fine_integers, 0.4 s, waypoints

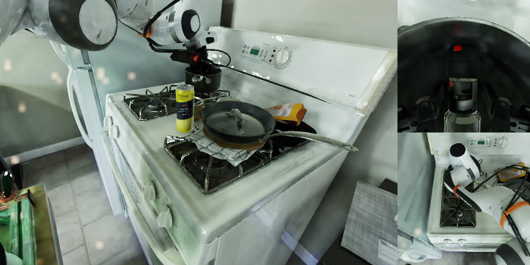R 800 304 67, 36 -3 -93, 8 -99 7, 56. Camera 231 -365 341, 53 66 -53, 79 -61 4
80049,30353,6677,30366,1363,5558,5585

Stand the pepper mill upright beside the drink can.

81020,30611,6308,30409,1576,5953,5602
